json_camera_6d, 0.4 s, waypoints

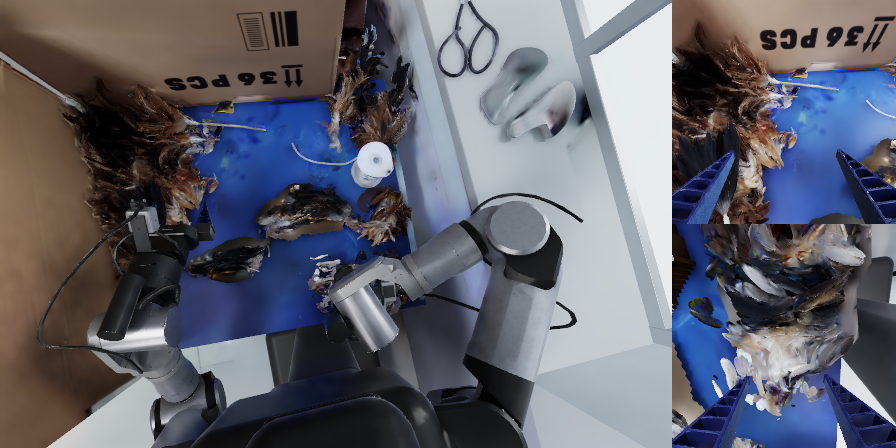R 16 170 822, -3 8 100, 9 99 -8, 76. L -339 -38 707, -7 -77 63, 100 -4 6, 103. Camera 919, 8 -9 -99
{"right": {"position": [0.016, 0.170, 0.822], "rotation": [0.996, -0.086, 0.035, 0.089, 0.993, -0.080], "gripper": 0.076}, "left": {"position": [-0.339, -0.038, 0.707], "rotation": [0.024, -0.632, -0.775, 0.998, -0.036, 0.060], "gripper": 0.103}}

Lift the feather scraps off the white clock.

{"right": {"position": [0.015, 0.175, 0.843], "rotation": [0.995, -0.089, 0.034, 0.091, 0.992, -0.086], "gripper": 0.075}, "left": {"position": [-0.340, -0.038, 0.707], "rotation": [0.022, -0.631, -0.775, 0.998, -0.038, 0.059], "gripper": 0.103}}
